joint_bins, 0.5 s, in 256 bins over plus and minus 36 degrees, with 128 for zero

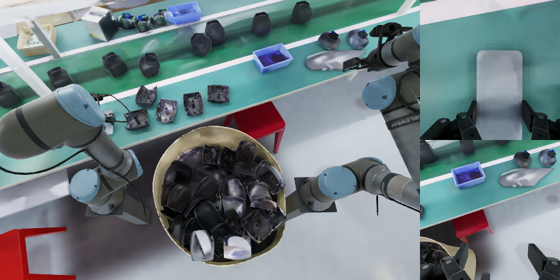R joints -73 -54 -112 -79 83 16, 367 -537 425, 47 0 -88, 0 -100 0, 88. L joints -57 -90 -147 -25 87 22, 373 540 27, 17 3 -98, 18 -98 0, 66. Camera -239 13 1098, 43 -1 -90, -1 -100 0

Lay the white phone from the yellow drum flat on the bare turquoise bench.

128 128 128 128 128 128 255 128 124 127 132 128 128 255
